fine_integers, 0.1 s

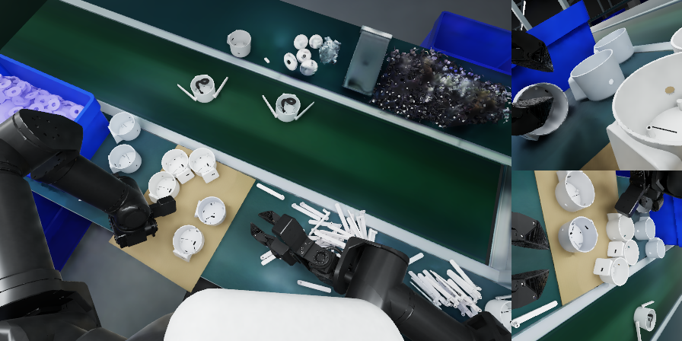R 277 70 153, 26 70 -67, 94 -35 0, 26. L 249 546 84, 45 76 -47, -64 -10 -77, 33. Camera 174 39 897, 30 11 -95, 34 -94 0
27675,7020,15255,-20643,-14236,-9220,2587,24851,54584,8420,-17857,10326,-67,3300

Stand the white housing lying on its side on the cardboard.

27668,7013,15241,-20624,-14245,-9215,2604,25244,56567,7971,-18149,10867,-145,3340
